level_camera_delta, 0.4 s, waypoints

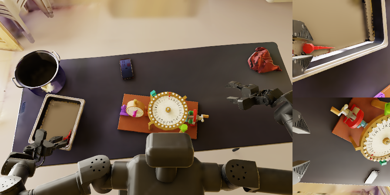R 423 1098 490, -42 80 42, -26 -55 79, 60. L -519 1295 274, 29 84 46, 91 -8 -42, 32. Camera 1351, -2 92 39, 100 2 0

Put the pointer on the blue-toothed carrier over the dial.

R500499500500500500501 L504515508499500499495
